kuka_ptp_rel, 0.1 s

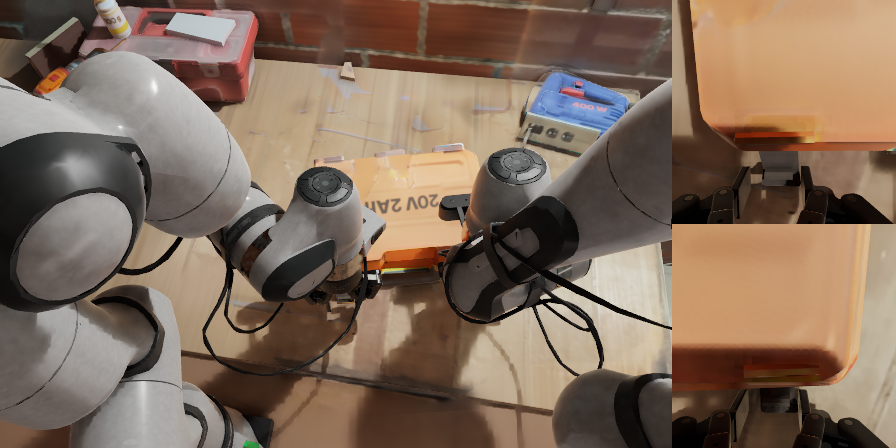R joints -28 5 52 -163 -8 165 19, 320 -117 22, -1 1 -100, 22 -98 -2, 46. L joints -71 -5 41 -170 11 165 -53, 266 107 27, 0 0 -100, 21 -98 0, 46. Camera -107 -6 915, 51 14 -85, 15 -99 -8

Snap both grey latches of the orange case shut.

R: PTP_REL {A1 0.15, A2 0.07, A3 -0.11, A4 0.10, A5 -0.30, A6 -0.13, A7 0.37}
R: GRIP(6.2)
L: PTP_REL {A1 0.27, A2 -0.05, A3 -0.18, A4 -0.14, A5 0.58, A6 0.23, A7 -0.50}
L: GRIP(5.8)
